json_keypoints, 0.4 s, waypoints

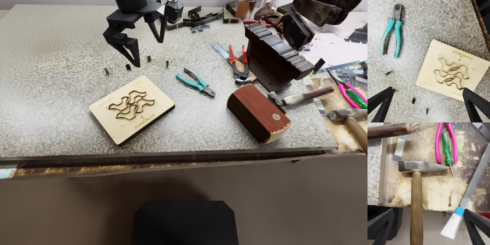R 417 -551 116, 38 -4 -92, 12 -99 9, 99. L 564 104 177, -8 -16 -98, -89 46 0, 99. Base. Camera 215 29 431, 50 -2 -86, -1 -100 2
{"right": {"points": [371.3, -546.1, 226.3, 410.5, -491.7, 110.4, 424.4, -609.3, 120.8]}, "left": {"points": [573.1, 122.8, 295.6, 511.1, 131.7, 177.1, 616.8, 76.3, 177.7]}, "base": [0.0, 0.0, 0.000]}

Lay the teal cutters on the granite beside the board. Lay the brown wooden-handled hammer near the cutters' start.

{"right": {"points": [376.9, -530.0, 216.9, 411.5, -468.8, 103.0, 421.9, -587.1, 104.5]}, "left": {"points": [573.2, 122.7, 295.5, 511.1, 131.6, 177.1, 616.8, 76.2, 177.6]}, "base": [-0.2, -0.1, 0.000]}
